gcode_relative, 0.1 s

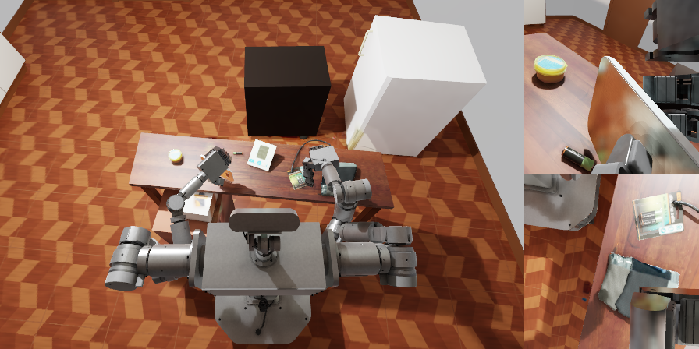R 396 -231 219, -25 0 -97, -85 47 22, 122, tips -60 -29 152, -101 -167 147, -78 -189 143, -6 -90 64. L 493 221 136, 40 38 -83, 90 -34 28, 12, tips -57 95 114, -57 117 114, -28 125 115, -11 105 33. Camera -151 7 1247, 46 -1 -89, -1 -100 0

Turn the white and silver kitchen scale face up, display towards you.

T1 G91 G1 X0.0 Y0.0 Z0.0 A0.0 B0.0 C0.0 S124.0
T2 G91 G1 X2.8 Y-0.2 Z0.0 A1.2 B1.4 C-3.7 S10.1
